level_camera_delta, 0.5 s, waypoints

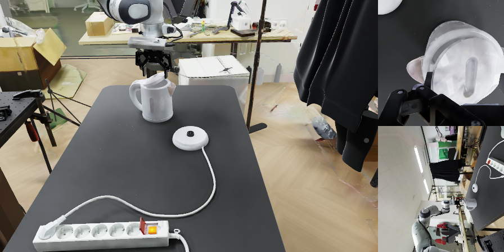R -137 444 1037, 0 100 0, -97 0 23, 87. Camera 624, 0 55 84, 100 0 0

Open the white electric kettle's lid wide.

R447444512500500500501
